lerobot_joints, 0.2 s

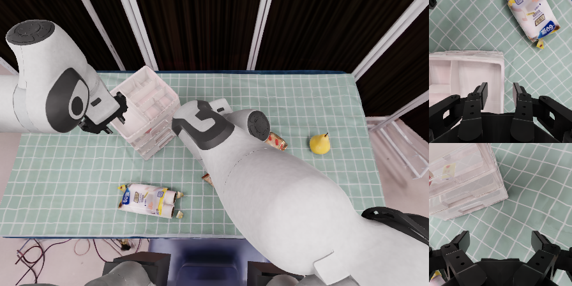R joints 50 14 -16 -134 81 164 -117, 493 57 138, 28 45 -85, 56 -80 -24, 85. L joints -5 -15 12 -140 4 125 87, 446 297 270, 0 0 -100, -78 63 0, 35. Camera 178 -7 869, 36 2 -93, 8 -100 1
{"right_j1.pos": 50.3, "right_j2.pos": 14.1, "right_j3.pos": -15.7, "right_j4.pos": -133.5, "right_j5.pos": 81.5, "right_j6.pos": 164.0, "right_j7.pos": -117.3, "right_grip.pos": 100, "left_j1.pos": -5.5, "left_j2.pos": -14.9, "left_j3.pos": 11.5, "left_j4.pos": -140.1, "left_j5.pos": 3.8, "left_j6.pos": 125.4, "left_j7.pos": 87.3, "left_grip.pos": 42}

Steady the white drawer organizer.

{"right_j1.pos": 49.8, "right_j2.pos": 26.0, "right_j3.pos": -11.8, "right_j4.pos": -121.9, "right_j5.pos": 95.7, "right_j6.pos": 166.9, "right_j7.pos": -145.9, "right_grip.pos": 100, "left_j1.pos": -5.5, "left_j2.pos": -14.9, "left_j3.pos": 11.5, "left_j4.pos": -140.1, "left_j5.pos": 3.8, "left_j6.pos": 125.4, "left_j7.pos": 87.3, "left_grip.pos": 42}
